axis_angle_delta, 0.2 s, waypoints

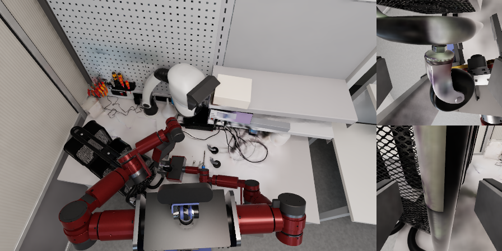R 352 146 242, 23 93 -28, 97 -24 0, 58. L 338 129 387, -34 27 -90, 73 -52 -44, 78. Camera -95 -1 1496, 51 -2 -86, -4 -100 0

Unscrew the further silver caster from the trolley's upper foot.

right position: 0.1 0.2 0.0; rotation: -0.40 -0.41 0.82 0.1; gripper: 5.6
left position: -0.1 0.0 -0.1; rotation: 0.59 0.79 -0.17 0.1
